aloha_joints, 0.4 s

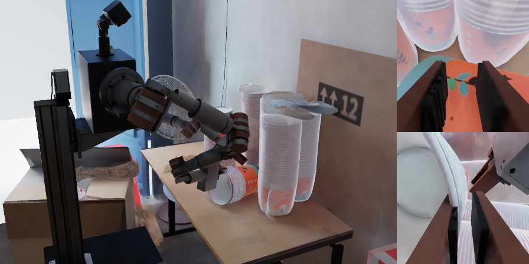R joints -34 81 -38 -98 -33 91 34, 420 -137 173, 86 47 -20, 19 6 98, 9. L joints -114 -101 148 -71 16 43 -40, 547 -91 176, 58 -57 -58, -70 -72 1, 20. Camera -334 -1717 992, 35 87 -34, 93 -37 0
[-1.990, -1.760, 2.580, -1.236, 0.273, 0.754, -0.690, 0.28, -0.591, 1.418, -0.667, -1.710, -0.582, 1.592, 0.598, 0.12]

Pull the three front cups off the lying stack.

[-1.990, -1.760, 2.580, -1.236, 0.273, 0.754, -0.689, 0.25, -0.600, 1.418, -0.674, -1.736, -0.588, 1.622, 0.586, 0.11]
